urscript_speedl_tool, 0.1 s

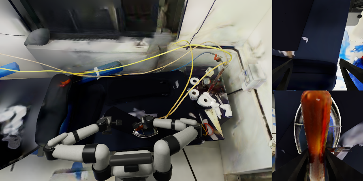R 49 1279 422, 3 100 -4, -36 4 93, 32. L -240 1207 381, 0 100 -2, 8 -2 -100, 89. Camera 1386, -2 86 51, 100 2 0

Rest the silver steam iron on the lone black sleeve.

speedl(in_tool([-0.001, 0.005, 0.016, 0.00, 0.00, 0.00]), a=5) # right
rq_move(255) # right
speedl(in_tool([0.000, 0.000, 0.000, 0.00, 0.00, 0.00]), a=5) # left
rq_move(2) # left
